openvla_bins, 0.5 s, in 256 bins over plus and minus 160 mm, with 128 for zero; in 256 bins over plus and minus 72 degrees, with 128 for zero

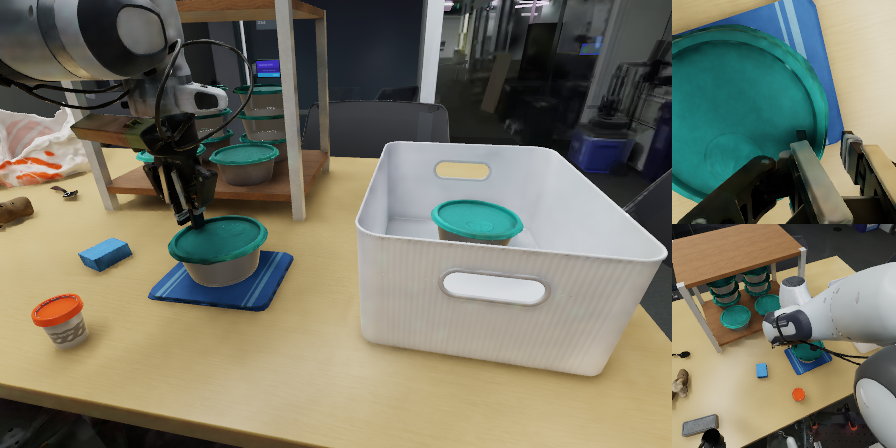R -239 -8 589, 2 89 45, -89 -19 42, 30. Camera 338, -2 -89 -46

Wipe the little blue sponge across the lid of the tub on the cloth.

59 116 125 128 128 128 203
